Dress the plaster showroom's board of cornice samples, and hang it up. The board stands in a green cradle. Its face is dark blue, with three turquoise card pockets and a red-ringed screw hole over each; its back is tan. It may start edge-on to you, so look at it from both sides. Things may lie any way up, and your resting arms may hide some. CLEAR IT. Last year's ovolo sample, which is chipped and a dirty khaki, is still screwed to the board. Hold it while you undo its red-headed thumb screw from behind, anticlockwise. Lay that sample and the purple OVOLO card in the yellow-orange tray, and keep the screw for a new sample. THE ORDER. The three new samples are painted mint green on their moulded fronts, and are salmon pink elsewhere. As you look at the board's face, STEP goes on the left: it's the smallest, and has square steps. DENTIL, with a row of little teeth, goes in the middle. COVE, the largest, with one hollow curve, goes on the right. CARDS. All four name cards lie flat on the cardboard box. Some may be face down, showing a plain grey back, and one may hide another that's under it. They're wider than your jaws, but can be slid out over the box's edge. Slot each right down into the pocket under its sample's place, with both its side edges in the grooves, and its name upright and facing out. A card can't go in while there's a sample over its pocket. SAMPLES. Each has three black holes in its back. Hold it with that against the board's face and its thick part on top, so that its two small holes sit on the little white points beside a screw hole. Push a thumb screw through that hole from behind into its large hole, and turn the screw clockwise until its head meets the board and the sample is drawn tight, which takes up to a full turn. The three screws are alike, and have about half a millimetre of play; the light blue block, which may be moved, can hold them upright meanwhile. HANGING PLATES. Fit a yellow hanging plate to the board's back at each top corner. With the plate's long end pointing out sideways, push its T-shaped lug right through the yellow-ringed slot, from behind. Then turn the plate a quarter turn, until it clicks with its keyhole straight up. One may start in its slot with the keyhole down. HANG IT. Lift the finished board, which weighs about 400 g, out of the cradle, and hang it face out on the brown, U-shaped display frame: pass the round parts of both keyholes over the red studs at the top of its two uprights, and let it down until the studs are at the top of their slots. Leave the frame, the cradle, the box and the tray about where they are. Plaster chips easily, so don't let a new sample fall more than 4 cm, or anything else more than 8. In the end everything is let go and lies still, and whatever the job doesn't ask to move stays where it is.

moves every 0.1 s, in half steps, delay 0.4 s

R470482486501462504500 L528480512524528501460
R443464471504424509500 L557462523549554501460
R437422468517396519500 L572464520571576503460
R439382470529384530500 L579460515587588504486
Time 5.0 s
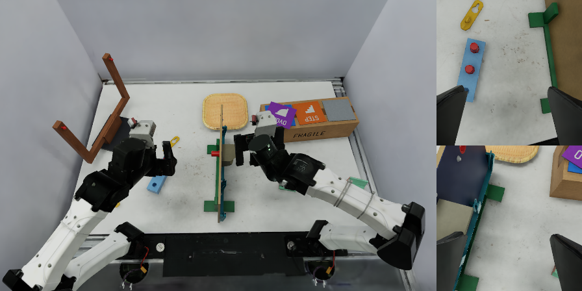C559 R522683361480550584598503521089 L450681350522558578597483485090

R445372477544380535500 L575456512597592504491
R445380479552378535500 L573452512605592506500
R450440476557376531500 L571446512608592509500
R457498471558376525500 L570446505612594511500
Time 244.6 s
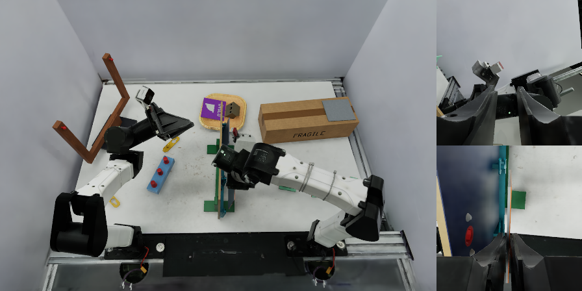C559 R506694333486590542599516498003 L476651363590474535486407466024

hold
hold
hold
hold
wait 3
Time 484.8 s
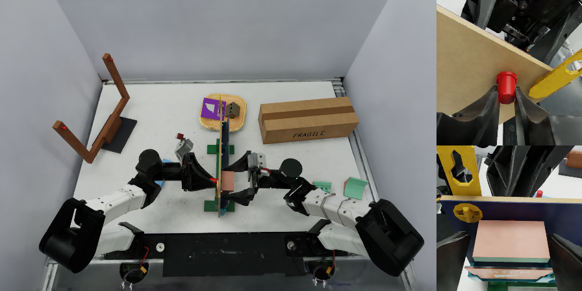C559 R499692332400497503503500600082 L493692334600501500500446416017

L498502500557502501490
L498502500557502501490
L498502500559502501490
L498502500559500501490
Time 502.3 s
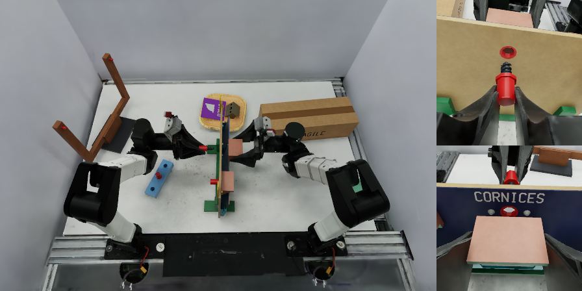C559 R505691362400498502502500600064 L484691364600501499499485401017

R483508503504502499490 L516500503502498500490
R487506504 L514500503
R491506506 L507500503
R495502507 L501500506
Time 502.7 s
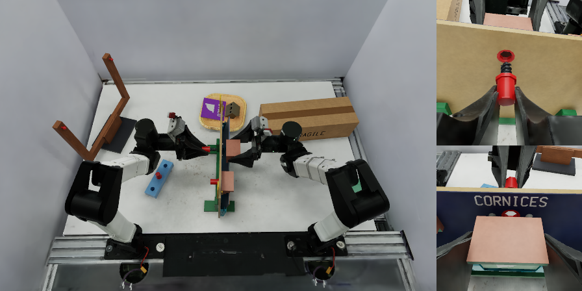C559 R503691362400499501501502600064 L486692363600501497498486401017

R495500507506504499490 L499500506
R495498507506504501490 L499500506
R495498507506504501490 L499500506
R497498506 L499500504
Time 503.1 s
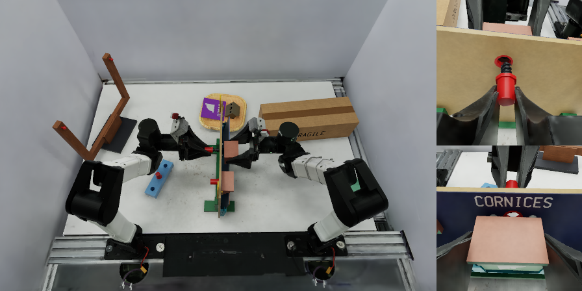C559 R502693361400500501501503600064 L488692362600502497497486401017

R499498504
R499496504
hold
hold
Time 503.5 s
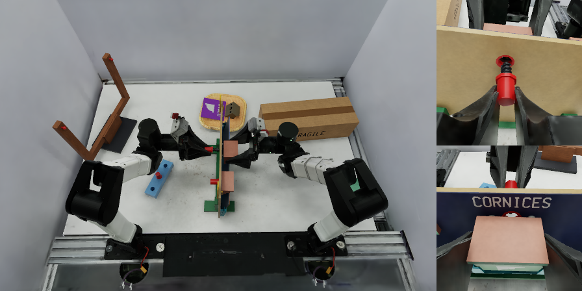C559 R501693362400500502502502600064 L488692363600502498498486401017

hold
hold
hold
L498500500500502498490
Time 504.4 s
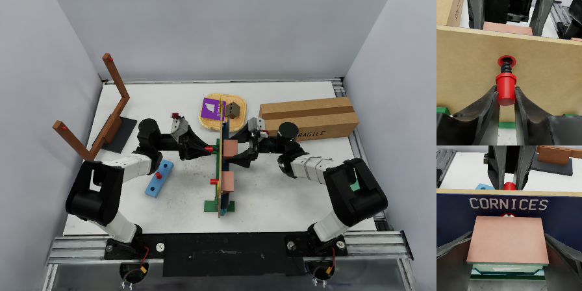C559 R501692362400500503503500600064 L489692363600501498499487401017

hold
hold
hold
hold
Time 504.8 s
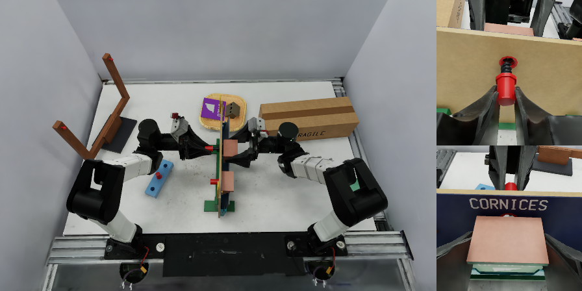C559 R501692362400499503503500600064 L489692364600501498498488401017

hold
hold
hold
L502500500
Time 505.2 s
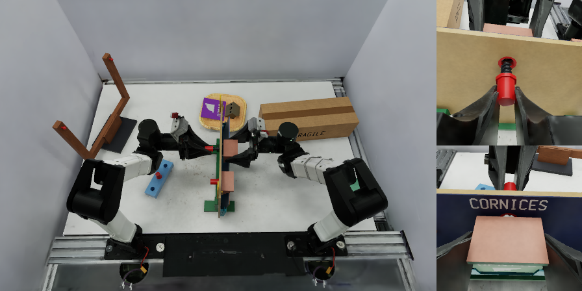C559 R501692362400499503503500600064 L489692363600501498498487401017

L504500501502498498490
L508500502
L508498502
L508500502
L506500499
L506500501484496499490
L506500501465496499490
L506500501451496501490
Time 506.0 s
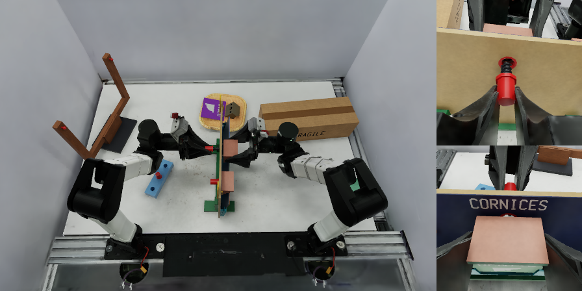C559 R501692362400499503503500600064 L489692363600500498498488401017

L507498503445496502490
L505494505443496501490
L505496505439496500490
L506502503435496502490
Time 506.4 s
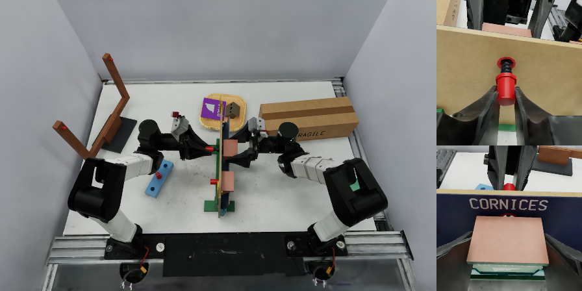C559 R501692362400499503503500600064 L489692363600500497497480402017

L504502503435496502490
L504498503437496500490
L503498505439496500490
L503498507439496500490
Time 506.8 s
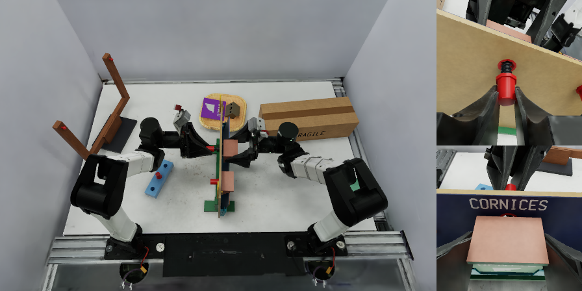C559 R501692362400499503503500600064 L490692363600500497498455411017

L503498507436496502490
L503498507436496502490
L503500505436496502490
L503500505436496502490
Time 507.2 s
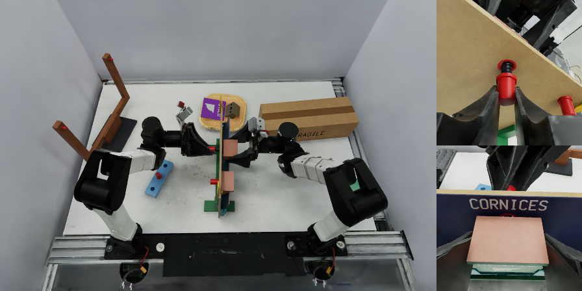C559 R501692362400499503503500600064 L490692363600500497498431428017

L503500505436496502490
L501500504439496500490
L503500507439496500490
L505500505441496501490
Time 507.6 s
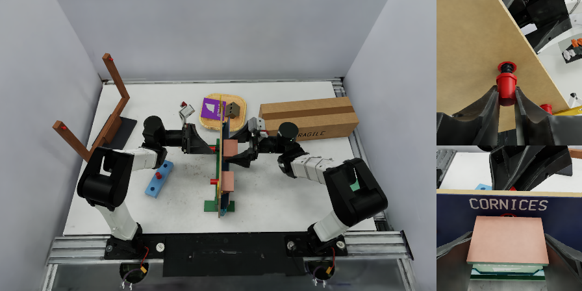C559 R501692362400499503503500600064 L490693363600501497499413451017

L509500506441498501490
L511500506443496501490
L513500507443496501490
L515500507443496501490
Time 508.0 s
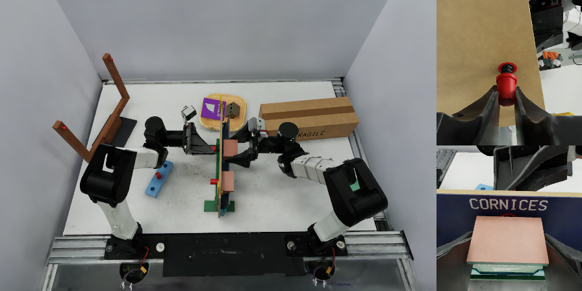C559 R501692362400499503503500600064 L491693363600501497500403478017

L517500507443494501490
L519500508445494502490
L519500508445494502490
L515502509459494502490
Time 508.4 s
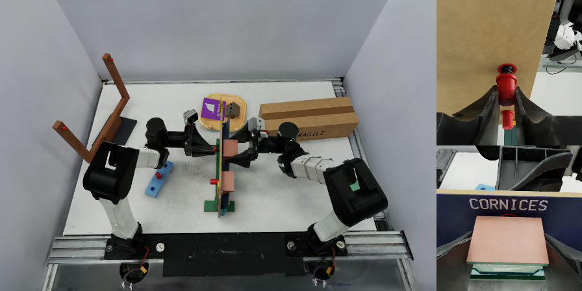C559 R501692362400499503503500600064 L491693363600501496501400504017

L511502508473494501490
L509502508485492501490
L509502508492492500490
L509502508494492499490
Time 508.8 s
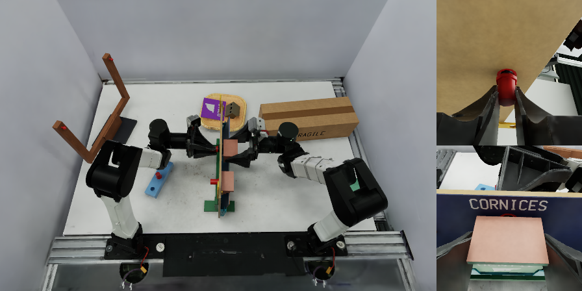C559 R501692362400499503503500600064 L493693363600501495502404529017

L509502508496492499490
L509502508496492499490
L509502508498492500490
L509502508500492500490
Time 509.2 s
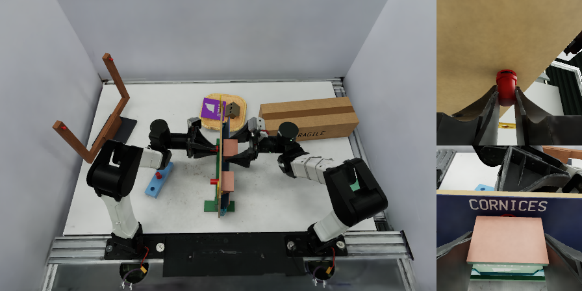C559 R501692362400499503503499600064 L493693363600501494503407536017

L509508508540488502490
L509514506580484505490
R498502500 L509512508605484504490
L510512510611486503490
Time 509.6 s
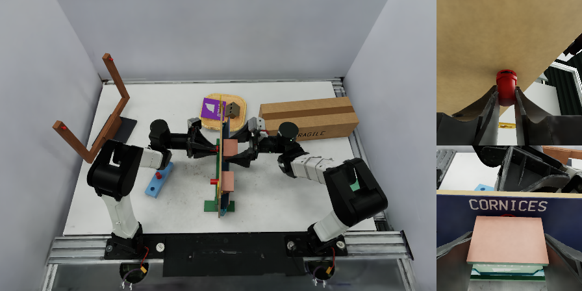C559 R501692362400499503503499600064 L493693363600501494503407537017

L510512510613490503490
L510510512614492501490
R498502502 L510508512615492504490
R496502501 L512508512616494502490
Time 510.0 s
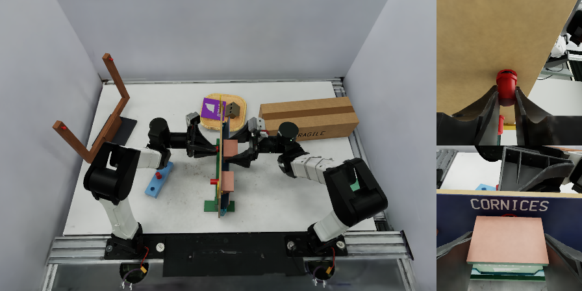C559 R501692362400499502502500600064 L493693363600502497502400509017

R496502501 L511506514616494502490
R496502501 L511506514618494502490
R494502501 L512504512618492502490
R494502501 L511502514620492501490
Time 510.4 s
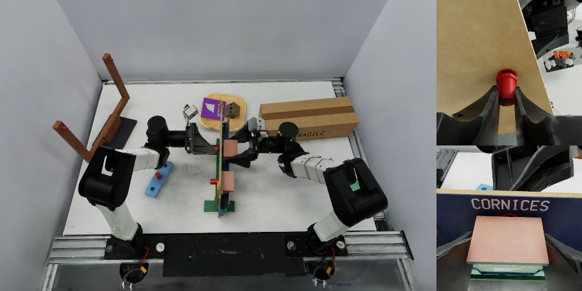C559 R501692362400499502502500600064 L493693363600502499501409459017

R494502499 L511500514620490501490
R492502498 L511500514620492501490
R492502498 L512498512620490501490
R492502500 L512496512622492501490
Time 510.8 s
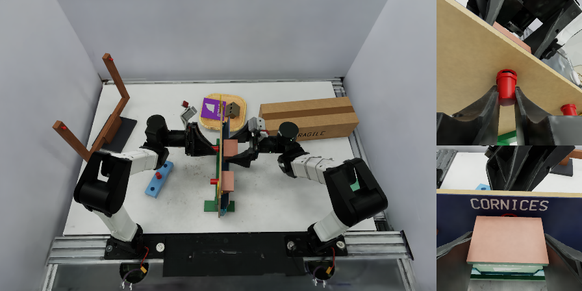C559 R501692362400499503503500600064 L493692363600502498499440420017

R492502498 L510494512622492499490
R490502498 L510492512622492499490
R490502498 L510492510622492499490
R490502498 L510490510624492499490
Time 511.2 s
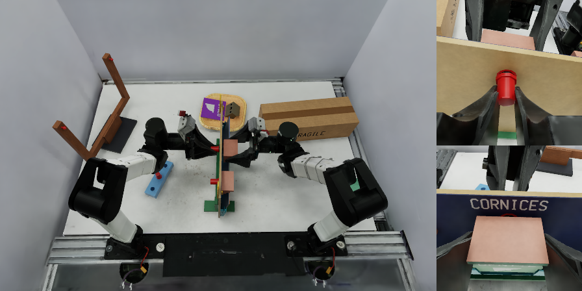C559 R501692362400499503503500600064 L493692363600502498499487401017

R490502498 L509488508624494499490
R490502498 L509488508624494499490
R490502498 L509486506624494499490
R490502498 L507486503624494499490
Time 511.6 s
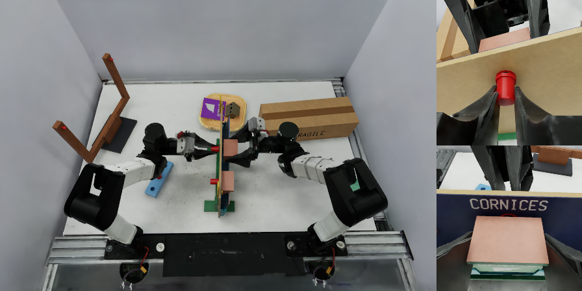C559 R501692362400499503503500600064 L494692363600502499499537407016

R490502498 L507486503624496499490
R490502498 L508486502624496499490
R490502498 L508486500624498499490
R491502496 L507486495624498499490
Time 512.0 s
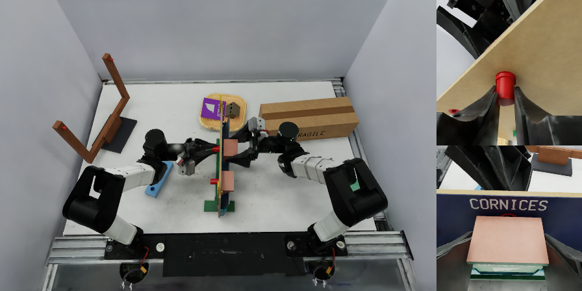C559 R501692362400499503503500600064 L494691362600501499499579438016

R491502496 L507496497608500500490
R491502496 L507504497591500501490
R491502496 L507504497563500500490
R489502494 L505504497541498500490
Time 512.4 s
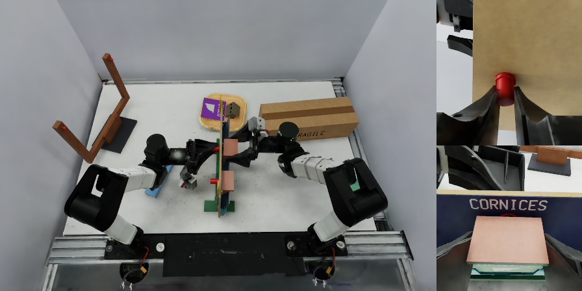C559 R501692363400499504504500600064 L494691362600502501498599485016

R489502494 L505504497520498500490
R489502494 L505504497512498502490
R489502494 L505504497508498502490
R489502494 L505506497506498501490
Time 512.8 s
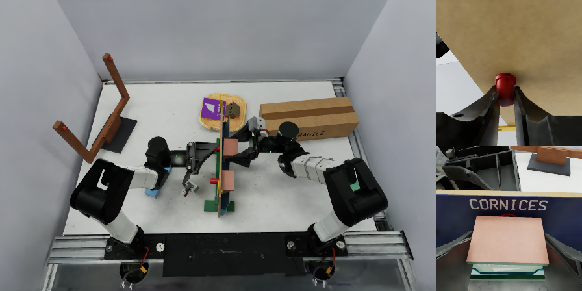C559 R502692363400499504504500600064 L494692362600501500499597524016

R489502494 L505504497
R489502494 L505504497
R489502494 L505508497498498502540
R491502494 L505512497489500502540
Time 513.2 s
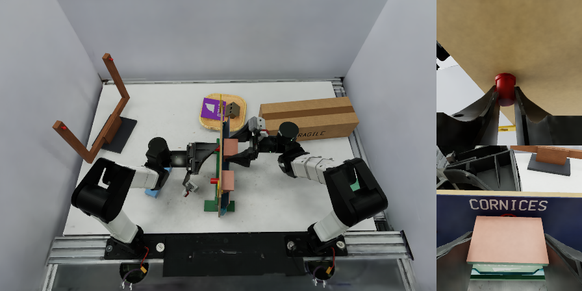C559 R502692363400499504504500600064 L494692362600501501499596529016

R491502496 L499512496463500501536
L491512494436502502500
L485510493402502502500
R504502501 L478504490378502499500
R504502501 L476498487364502498500
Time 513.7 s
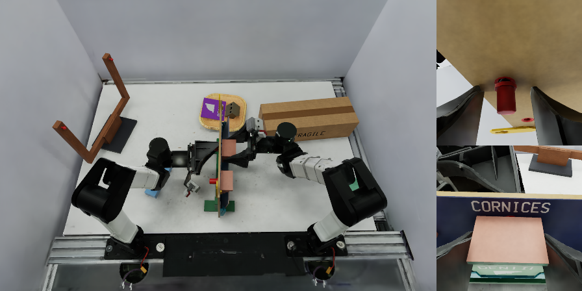C559 R500692362400499504504500600064 L495692363600501502498596528054

R504502501 L472498488354502498500
L478498490350502498500
L482498486348504497500
L489498484346504497500
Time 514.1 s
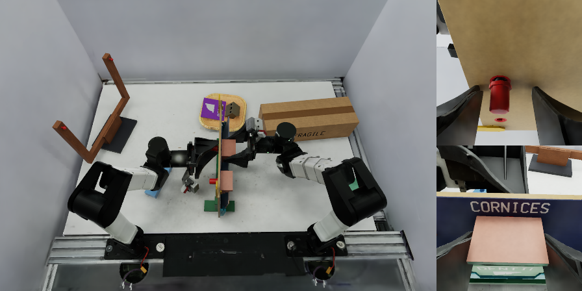C559 R500692362400499504504500600064 L494693363600502502499599488055

L491496484346504497500
L491496484346504497500
L491498484346504497500
L492504486343504498500
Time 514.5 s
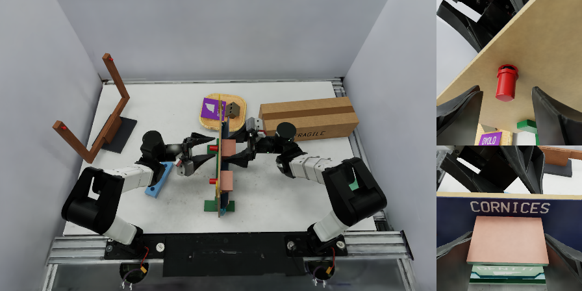C559 R500692362400499504504500600064 L492691364600501504502570429055

L492504488343504498500
L492498488345504499500
L490496490346504497500
L490494490348504497500
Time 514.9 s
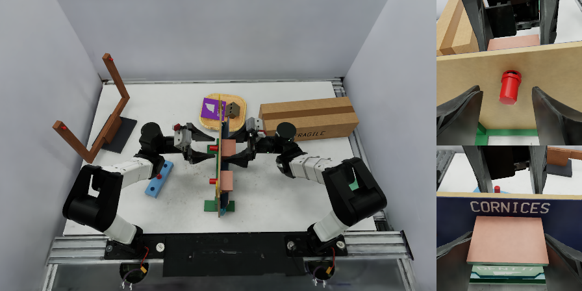C559 R500692362400499504504500600064 L491690364600500504504509401055

L489492492350504496500
L489486494354504494500
L491482496356502495500
L490482498363502494500
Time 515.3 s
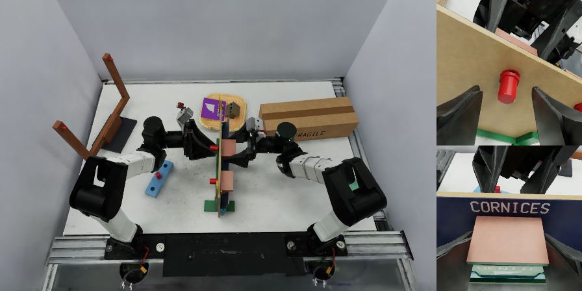C559 R500692362400499503503500600064 L492692365600502504505440420055

L490484498367502495500
L488488498389504495500
L487494495407504496500
L487496491442504497500
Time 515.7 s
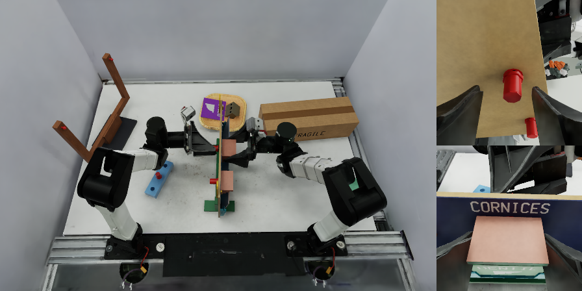C559 R500692362400499503503500600064 L492694364600503504504402481055

L486498489466504498500
L486502487484504499500
L486506487492506498500
L486508487496506499500
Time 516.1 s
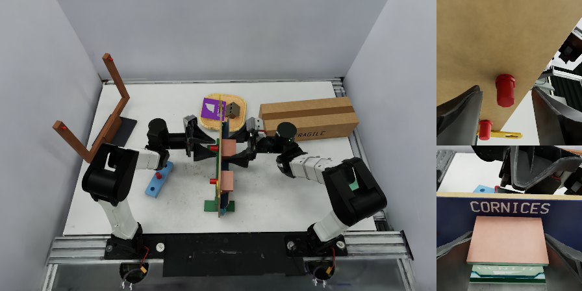C559 R500692362400499503503500600064 L492693365600503503502406534055

L486510487
L488508488
L494504491
L497502493
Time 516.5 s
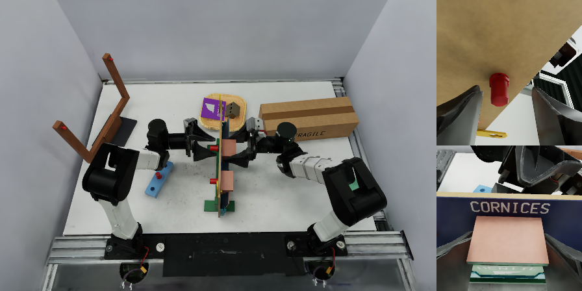C559 R500692362400499503503500600064 L492692365600502503501410544055

hold
hold
hold
hold
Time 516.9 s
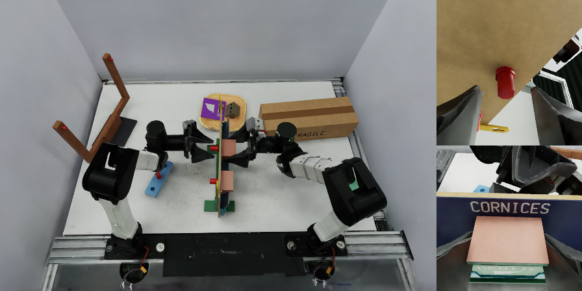C559 R500692362400499503503500600064 L491693364600502501502411545055

hold
L506500501502496500483
L512502500502496500483
L516502499502496500487
L521500498
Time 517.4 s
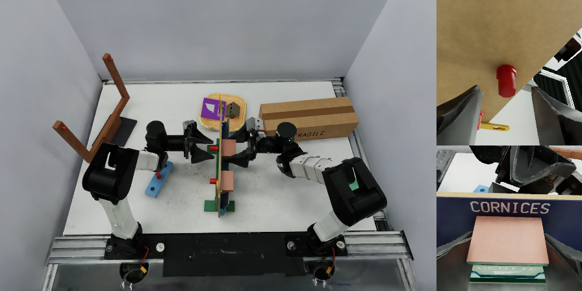C559 R500692362400499503503500600064 L490693363600502500502410544055

L518498499
L517498497
L515498499
L511498498
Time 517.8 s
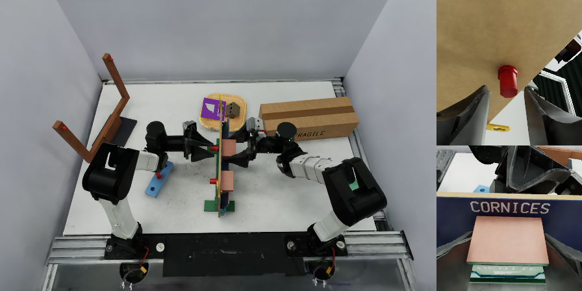C559 R500692362400499503503500600064 L490693363600502501502411545039

L511498498
L511498498
L509498498
L506498499502500500461
